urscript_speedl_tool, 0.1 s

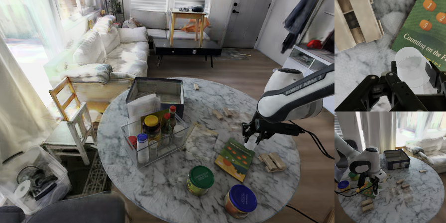R 422 551 493, 2 100 -3, -99 2 17, 46. Camera 609, 4 63 78, 100 -6 0

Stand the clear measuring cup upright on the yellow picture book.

speedl(in_tool([0.113, 0.062, 0.004, 0.01, 0.00, 0.27]), a=5)
rq_move(236)
